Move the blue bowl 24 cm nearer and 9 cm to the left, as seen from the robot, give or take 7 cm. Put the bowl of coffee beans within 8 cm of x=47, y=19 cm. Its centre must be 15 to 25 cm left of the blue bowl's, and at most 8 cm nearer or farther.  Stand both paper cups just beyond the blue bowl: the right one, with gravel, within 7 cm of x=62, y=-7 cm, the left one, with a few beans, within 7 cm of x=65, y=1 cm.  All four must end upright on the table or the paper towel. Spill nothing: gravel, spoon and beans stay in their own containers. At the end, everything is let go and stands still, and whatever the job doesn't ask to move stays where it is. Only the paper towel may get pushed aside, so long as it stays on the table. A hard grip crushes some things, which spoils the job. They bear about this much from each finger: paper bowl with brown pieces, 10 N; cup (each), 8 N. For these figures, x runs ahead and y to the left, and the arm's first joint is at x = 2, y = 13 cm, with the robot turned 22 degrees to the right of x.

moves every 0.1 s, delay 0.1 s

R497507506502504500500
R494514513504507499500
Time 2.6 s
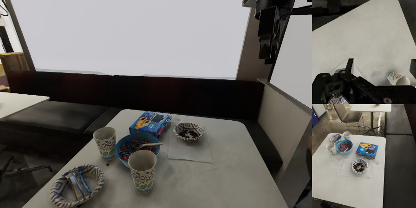C525 R573521344495595470432475431088e664428289

R487530526507513499500
R483544537509517498500
R479557547511520497500
R477565553512522496500
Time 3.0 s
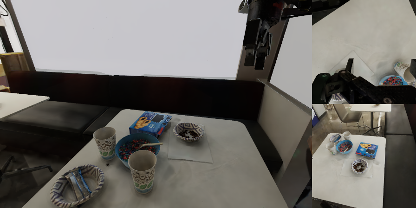C525 R568530352490597478423478439088e657426292

R475569557513524495500
R475570559514525494500
R474570560514526494500
R472569560515527495500
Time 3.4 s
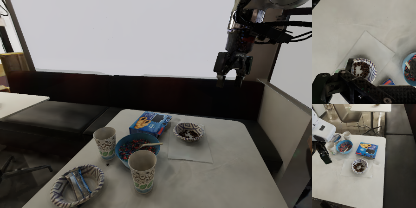C525 R561550369490599494410488458088e641425303

R470567561514527496500
R467567561514527496500
R466568562513526497500
R465569563513525497500
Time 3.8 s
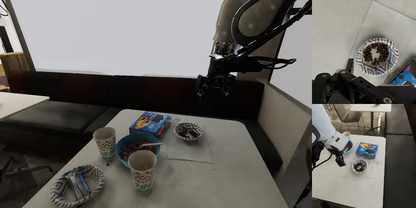C525 R554569385495599511402497482088e622429318

R466568562512524498500
R467566561512522498500
R471555552511518498500
R475545544510515498500
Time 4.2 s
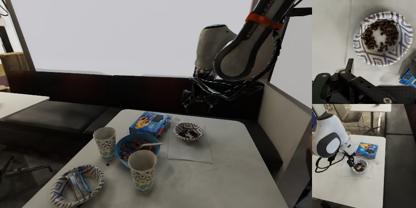C525 R546587400501598522400499505088e604440331

R482527530507510499500
R488513520505506499500
R493503513504503500500
R497497509503502500500
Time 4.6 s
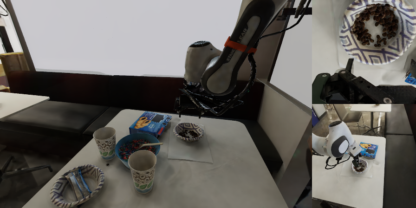C525 R542595407504597526401500513088e595448334

R498496506
R499497504
R499498502
hold
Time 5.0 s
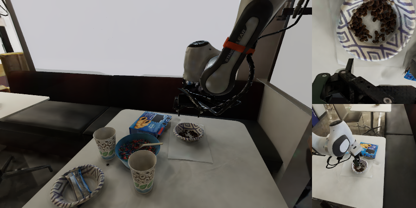C525 R542594408504596527401500514088e594449334

hold
hold
hold
hold
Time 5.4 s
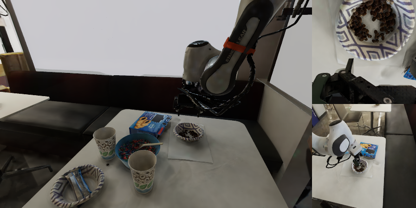C525 R542594408504596528401500514088e593449334

R501505506500498500500
R502510513
R503519525500496500500
R503526535500493500500
R502524531499493501500
R499528529499494501500
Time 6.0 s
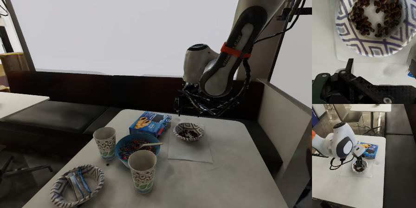C525 R544599415504596529401501512088e592453338

R496530525498494501500
R494531521498495501500
R493533517498495502500
R493532513499496502500
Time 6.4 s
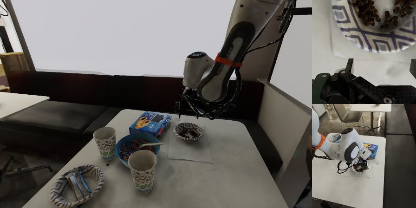C525 R545606422504596529400502509088e590460344

R494530510499497502500
R494527507498498502500
R494524506498498502500
R494517499498498503500
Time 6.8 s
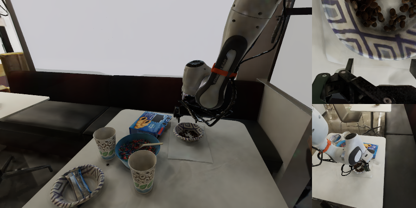C525 R545614424504596529400502507088e588466347

R494511493498499503500
R494506485498499503500
R494502479498500502500
R495501468498502502500
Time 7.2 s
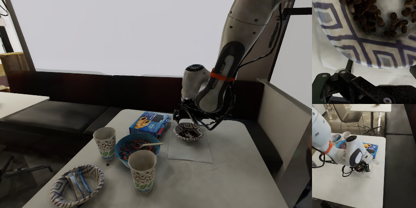C525 R543617423503596529400501506088e586468347

R497500459498504502500
R499499452499505502500
R501496450499506501500
R504494460499505501500
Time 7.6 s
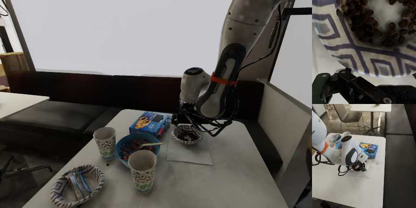C525 R540619413503596529400501508088e583468342

R505492464498505501500
R506491469498504502500
R507492473498504502500
R507492475498504502500
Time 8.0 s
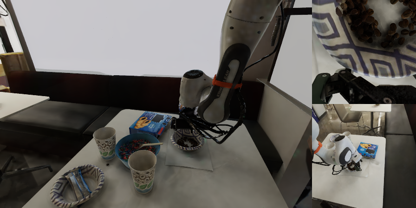C525 R539619405504596529401501510088e580466337

R507493479498504501500
R506493481499503501500
R506493483499503501500
R506494482499503502500
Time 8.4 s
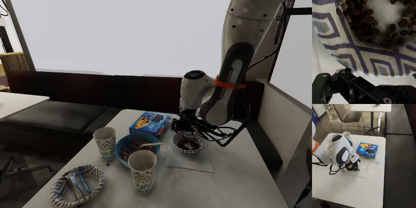C525 R540618401505596529401501512088e579465334

R506494482498503502500
R506494482498503502500
R506494483498503501500
R506494486498503501500
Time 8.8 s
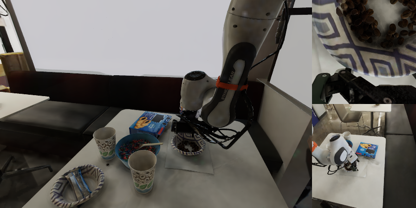C525 R539618398504596529401501512088e579465332

R505494489498503501500
R506494491498502501500
R506494492
R506494492
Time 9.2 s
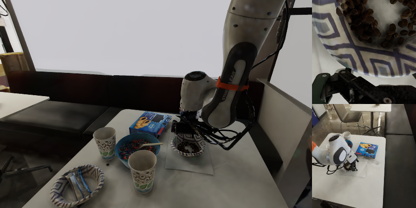C525 R539618397505596529401501513088e579464331

R506494492
R505494493
R503495494
R501497496
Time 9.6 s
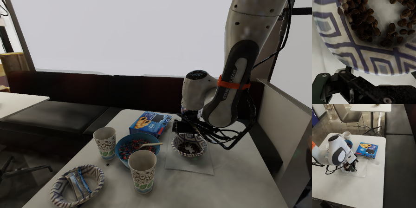C525 R541617396505596528401500516088e579463331

R500499498
hold
R498502500
R498503500
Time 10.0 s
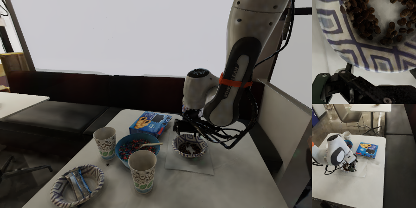C525 R541616395504596527401500515088e580462330

R498503500
R499502501
R499502501
R499502502
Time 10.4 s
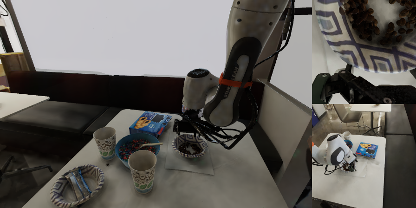C525 R541616395504596527401500514088e580462330

R499502502
R499502502
R499502502
R499502502
R499502502
R499502502
R499502502
R499501502
R498501501
hold
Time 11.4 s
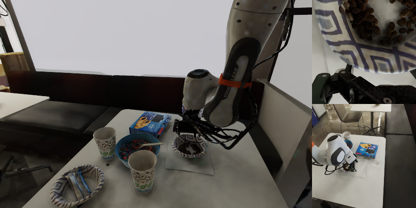C525 R541617395504596527401500514088e580462331

hold
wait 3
R500499493
R499499485
R497499472
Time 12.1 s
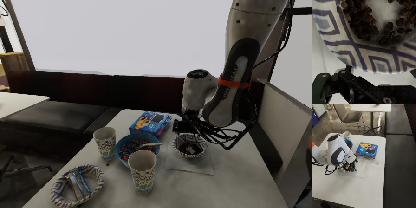C525 R540617395504596527401500514088e579462330

R497499460
R497499450
R499497446
R503494459502503500500
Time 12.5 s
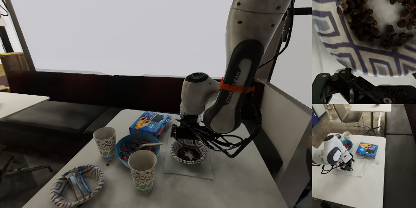C525 R537619383503596526401500512088e577462324

R504492461502503500500
R505490461502503500500
R506490469501503500500
R505490464501503500500
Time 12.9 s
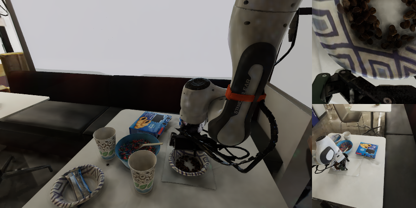C525 R535619371504596527401500512088e575462316

R504489460501503500500
R505489467501503500500
R504489462501503501500
R504489459501503500500
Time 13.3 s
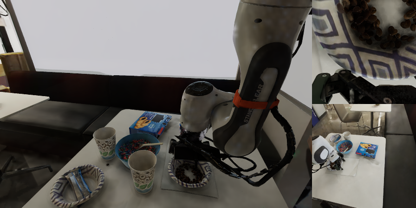C525 R533619361504596527401500512088e574461308

R506489468501503500500
R505489464501503500500
R505489461501503500500
R506489469501504500500
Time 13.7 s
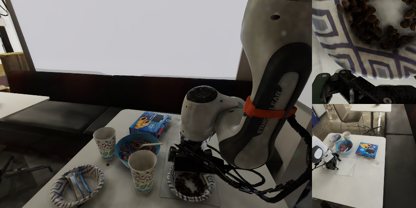C525 R532619350503596527401500512088e574460301

R505490464501503500500
R505490461501503499500
R506489469501503499500
R506489465501504499500
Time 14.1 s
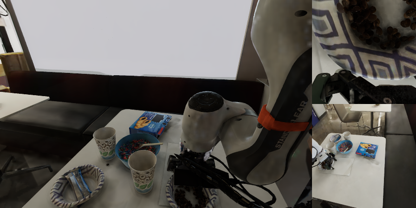C525 R530620339502596527401499511088e574460294

R507489464501504499500
R507489469501504498500
R507489470501504498500
R507489474501504498500
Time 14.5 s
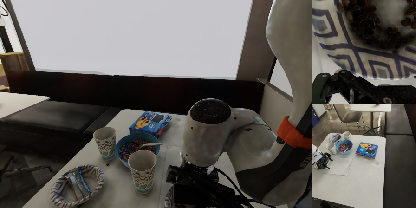C525 R529620329502596527401499512088e576459288

R507489477501504499500
R507489480501503499500
R508489486501503499500
R508489489501503498500
